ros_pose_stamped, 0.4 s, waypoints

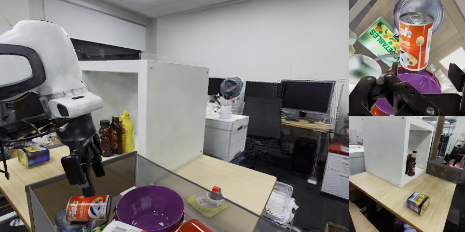R 368 -218 121, 17 -18 -97, 76 65 2, 73. Camera 140 -591 373, 80 56 -21, 58 -81 5
pose: {position: {x: 0.3676, y: -0.2182, z: 0.1209}, orientation: {x: 0.416, y: 0.901, z: -0.044, w: 0.117}}
gripper: {position: 0.0730}

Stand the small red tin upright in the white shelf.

pose: {position: {x: 0.3669, y: -0.2282, z: 0.0556}, orientation: {x: 0.395, y: 0.909, z: -0.053, w: 0.122}}
